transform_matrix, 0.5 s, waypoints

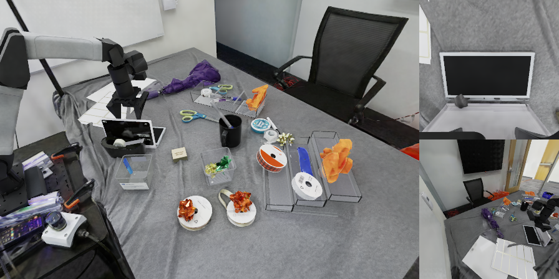R 400 19 115, 3 5 -100, 71 -70 -2, 73. Camera 269 -727 623, 40 63 -67, 81 -58 -6
matrix: 0.699 0.714 0.028 0.400 0.713 -0.700 0.052 0.019 0.057 -0.016 -0.998 0.115; gripper: 0.073

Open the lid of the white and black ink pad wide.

matrix: 0.694 0.719 0.034 0.394 0.717 -0.695 0.051 0.012 0.060 -0.011 -0.998 0.125; gripper: 0.074
